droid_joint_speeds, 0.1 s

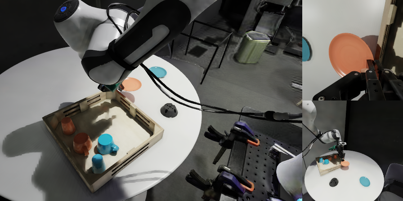R joints 24 41 -18 -94 -17 124 31, 653 0 93, -8 -45 -89, 18 87 -45, 5. Camera 323 442 542, 30 -67 -68, -87 -48 10

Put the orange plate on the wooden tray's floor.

[0.07, 0.02, 0.05, 0.08, 0.01, -0.07, 0.07, 1.00]
